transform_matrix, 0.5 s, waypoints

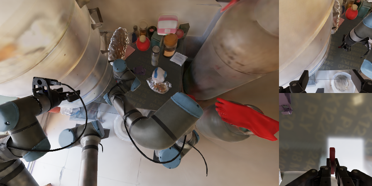R 449 102 588, -2 20 -98, -100 -7 1, 11. L 261 229 954, 50 0 -87, 0 -100 0, 88. Camera 157 -179 1573, 22 11 -97, 16 -98 -8
right matrix: 0.070 -0.997 -0.021 0.449 -0.977 -0.073 0.202 0.102 -0.203 0.007 -0.979 0.588; gripper: 0.011
left matrix: 0.867 -0.002 0.499 0.261 0.001 -1.000 -0.005 0.229 0.499 0.004 -0.867 0.954; gripper: 0.088

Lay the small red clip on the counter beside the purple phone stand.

right matrix: -0.220 -0.975 0.039 0.477 -0.954 0.223 0.201 0.020 -0.205 0.007 -0.979 0.560; gripper: 0.000
